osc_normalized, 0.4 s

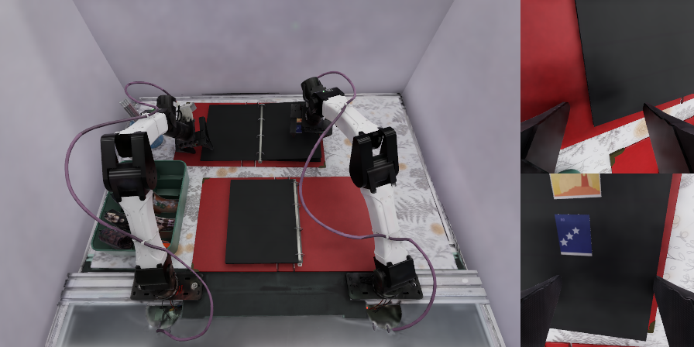R 522 -134 47, 41 5 -91, -4 -100 -7, 93. L 477 256 36, 38 -41 -83, -8 -91 41, 80. Camera -128 21 852, 52 2 -86, 0 -100 -2

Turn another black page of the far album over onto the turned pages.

[0.028, 0.085, 0.573, 0.461, -0.403, -0.186, -1.00, 0.007, 0.029, -0.005, 0.016, -0.006, 0.009, -0.73]
